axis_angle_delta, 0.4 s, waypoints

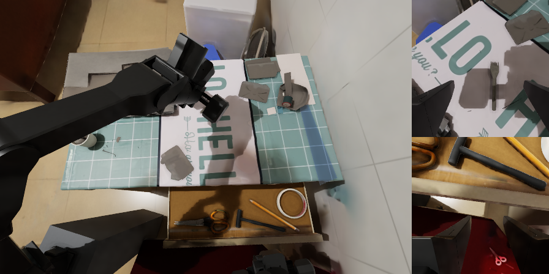R 131 -184 -54, 35 11 -93, 42 -91 5, 39. L 512 87 63, 54 -24 -81, -42 -91 -1, 86. Camera 242 5 519, 30 9 -95, 26 -96 0

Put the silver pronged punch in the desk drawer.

right position: 0.0 0.0 0.0; gripper: 3.9
left position: 0.1 -1.8 -2.4; rotation: -0.03 0.14 -0.99 0.6
